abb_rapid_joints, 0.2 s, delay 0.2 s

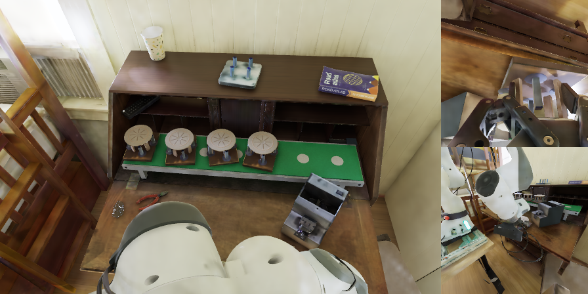R joints -66 14 -10 -146 73 134 -151, 202 -380 23, 63 11 -77, -17 99 -1, 63. Camera -18 -202 947, 64 -1 -77, -6 -100 -4
MoveAbsJ [-66.5,14.3,-10.4,-145.7,73.0,134.3,-150.9], vmax, fine, tool0;
g_MoveTo 62.7;

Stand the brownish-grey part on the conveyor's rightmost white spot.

MoveAbsJ [-66.5,5.1,-11.6,-148.4,65.0,132.8,-142.0], vmax, fine, tool0;
g_MoveTo 48.1;
